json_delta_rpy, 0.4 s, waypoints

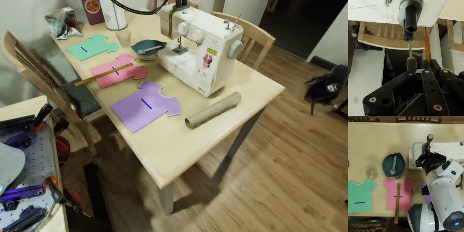R 724 249 431, 70 22 -68, -31 95 -1, 7. Camera 351 -428 552, 32 53 -78, 86 -50 1

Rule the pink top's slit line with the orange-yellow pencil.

{"arm": {"position": {"x": -80.4, "y": 11.2, "z": -18.0}, "rotation": {"roll": -1.2, "pitch": 5.8, "yaw": 0.9}, "grip": 0.00}}
